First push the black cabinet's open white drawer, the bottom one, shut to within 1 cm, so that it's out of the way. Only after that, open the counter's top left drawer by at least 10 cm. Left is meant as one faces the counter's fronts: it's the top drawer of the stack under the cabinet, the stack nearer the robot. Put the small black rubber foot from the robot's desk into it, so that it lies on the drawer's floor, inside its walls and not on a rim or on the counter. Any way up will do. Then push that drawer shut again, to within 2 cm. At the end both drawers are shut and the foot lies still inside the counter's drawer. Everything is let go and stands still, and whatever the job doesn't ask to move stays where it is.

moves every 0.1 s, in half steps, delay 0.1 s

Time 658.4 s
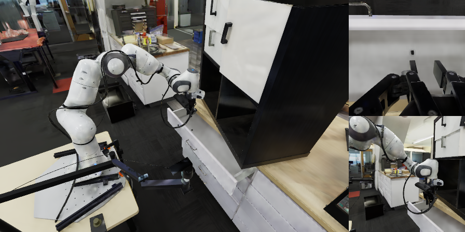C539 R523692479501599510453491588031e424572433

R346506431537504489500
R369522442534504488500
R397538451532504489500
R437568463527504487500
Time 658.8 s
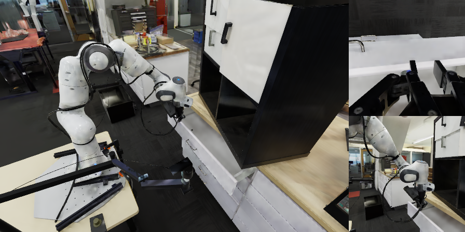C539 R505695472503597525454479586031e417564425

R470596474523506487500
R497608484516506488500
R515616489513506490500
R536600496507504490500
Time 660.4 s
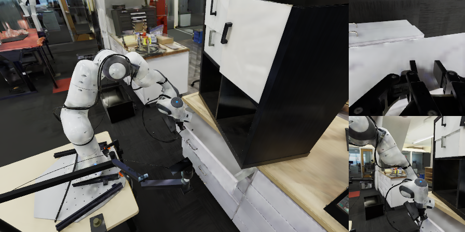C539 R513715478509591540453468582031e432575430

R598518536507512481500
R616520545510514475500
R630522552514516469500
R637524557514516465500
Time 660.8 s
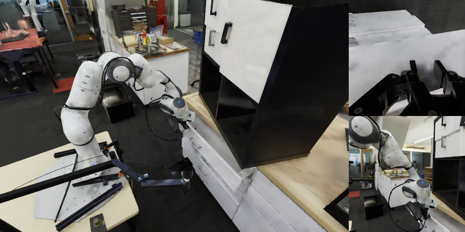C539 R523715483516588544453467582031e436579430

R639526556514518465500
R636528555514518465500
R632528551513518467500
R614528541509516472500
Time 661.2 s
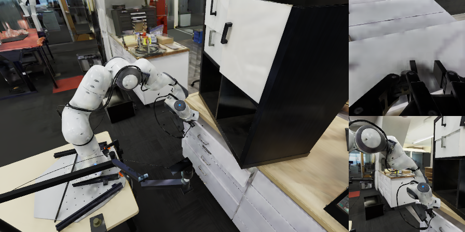C539 R539716492533579551453467582031e443588431

R597528532507514477500
R569528516501512484500
R546528505499510489500
R529528495497510495500
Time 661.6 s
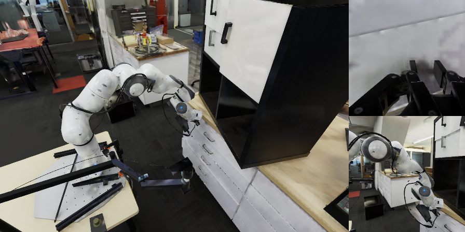C539 R547716497539575554452467581031e447594431

R519526489496508495500
R516526486495508498500
R514524487495508498500
R512522488495508498500
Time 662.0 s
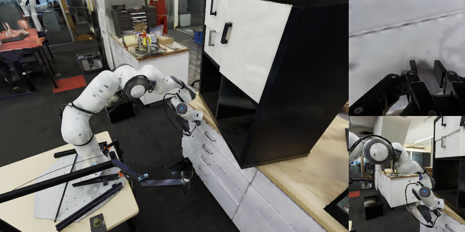C539 R548717496540575553453468582031e448596432

R509518491497504499500
R506510495
R504502498
R502496499
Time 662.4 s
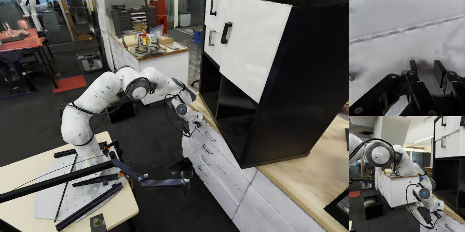C539 R550720495542575551454469583031e449599432

R501494502
R491488495497500504540
R481482491494498507540
R460472481492494515540
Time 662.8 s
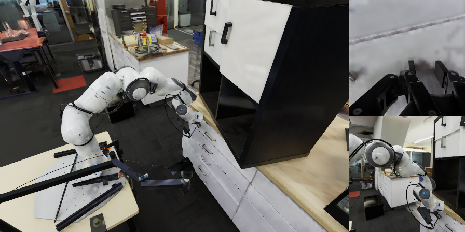C539 R550720495542576550454470584044e449598432

R436464472489492523540
R412454462486490531535
R390450454485488538525
R382452451483488539515
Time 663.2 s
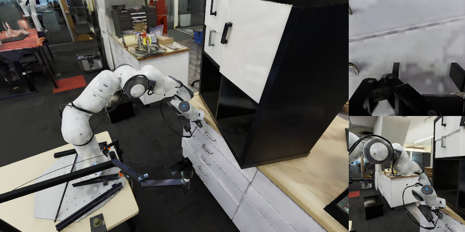C539 R548716493534581548453471583083e446593433

R383458449485490538506
R394468453487494533500
R404476455488496530500
R420486462491498524500
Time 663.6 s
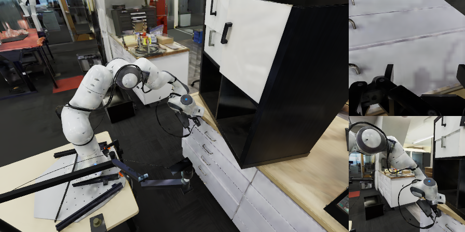C539 R540710489523586544453470583088e440586433

R433494470493498519500
R442498474494498516500
R445500477494500516500
R448498478495500513500
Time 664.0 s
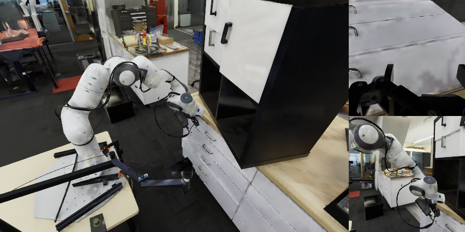C539 R537710488521588543453470583088e438583433

R450496479495500513500
R456496481497500512500
R464498484498500510500
R474502488498500505500
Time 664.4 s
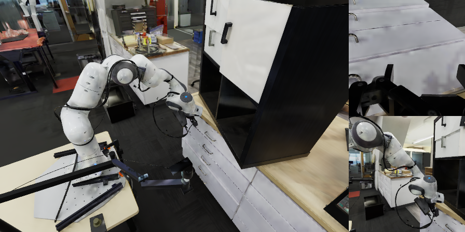C539 R533709487517589543454469583088e436581432

R487506491
R496508497
R503508501
R506504504
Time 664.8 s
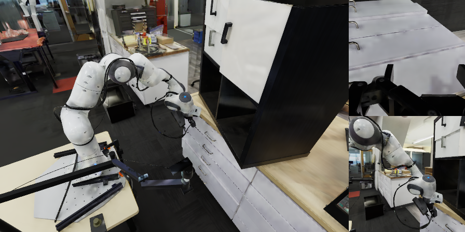C539 R530709485515589542454469583088e435579432

R509504505
R509504505
R509504505
R508504503
R508504503
R508504503
R508504503
R508504503
R507504501
R505504502
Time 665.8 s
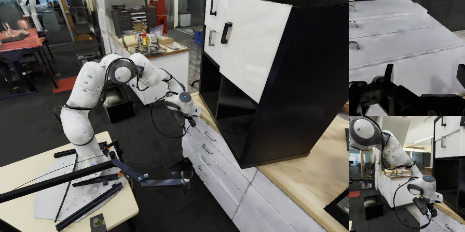C539 R531709485516589542454469583088e435580432

R504502500
hold
hold
hold
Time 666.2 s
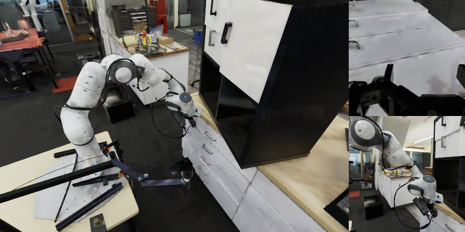C539 R532710485516589542454469583088e436580432

hold
hold
hold
hold
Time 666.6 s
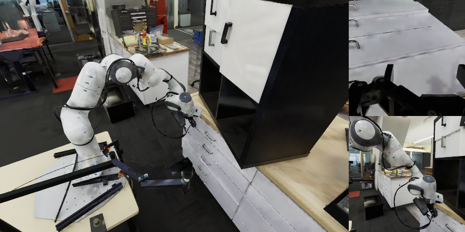C539 R532710486516589542454469583088e436580432

hold
hold
hold
hold
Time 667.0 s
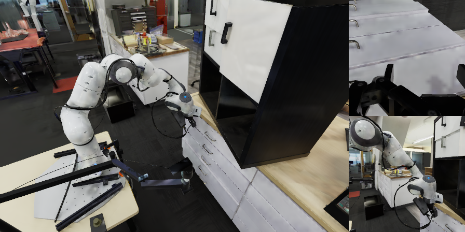C539 R532710486516589542454469583088e436580432

hold
hold
hold
hold
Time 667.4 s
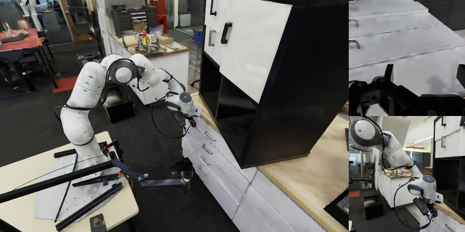C539 R532710486516589542454469583088e436580432

done
